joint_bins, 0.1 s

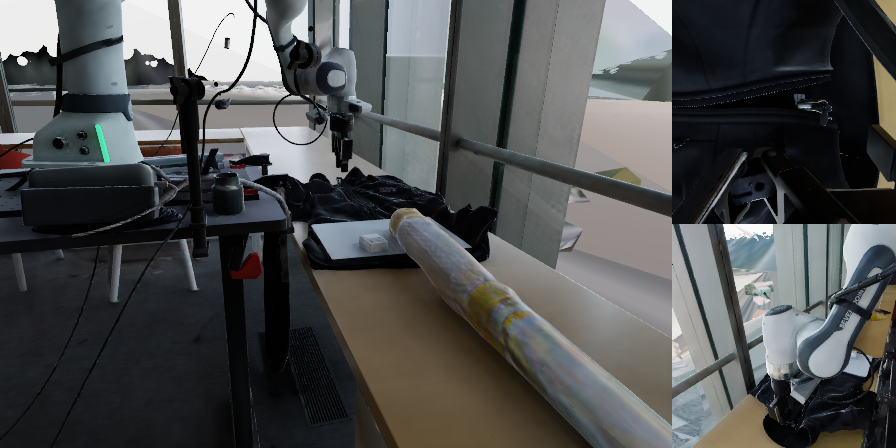R joints 19 51 7 -98 -12 151 33, 593 285 74, 1 1 -100, 0 100 1, 60. Camera 243 -1041 357, 23 92 -32, 97 -24 1

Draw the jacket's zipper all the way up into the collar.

127 122 129 126 128 124 128 174
